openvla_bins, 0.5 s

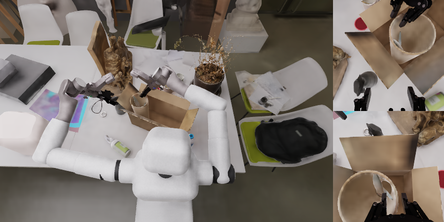R -155 -111 1127, -50 28 82, 40 -77 51, 27. L -323 -75 1071, 48 18 86, 48 77 -42, 70. Camera 1215, 1 -49 -87

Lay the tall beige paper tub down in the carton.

128 131 135 129 127 128 42 128 128 128 128 128 128 255
